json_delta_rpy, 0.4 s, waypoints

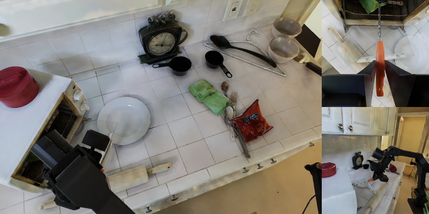R 405 19 182, 44 -5 -90, 37 -90 23, 13. Camera 151 -20 773, 34 -36 -87, -72 -69 0

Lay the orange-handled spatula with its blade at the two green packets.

{"arm": {"position": {"x": -111.2, "y": -42.4, "z": -17.4}, "rotation": {"roll": 0.0, "pitch": -0.4, "yaw": -7.2}, "grip": 0.00}}
